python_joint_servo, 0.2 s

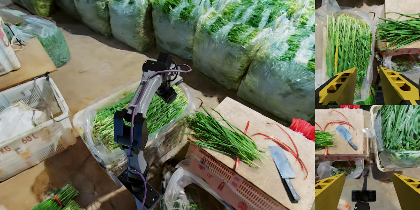R joints -12 77 99 -83 -5 -10, 277 -340 326, 47 -1 -88, 0 -100 0, 93. L joints 23 88 97 -75 5 26, 317 419 278, 41 8 -91, -5 -99 -11, 44. Camera -205 -4 929, 51 46 -73, 67 -74 0
right.servo_j([-0.202, 1.348, 1.722, -1.457, -0.094, -0.176])
right.gripper.move(0.093)
left.servo_j([0.404, 1.532, 1.687, -1.306, 0.089, 0.453])
left.gripper.move(0.044)

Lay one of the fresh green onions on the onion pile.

left.servo_j([0.486, 1.670, 1.668, -1.109, 0.094, 0.725])
left.gripper.move(0.021)
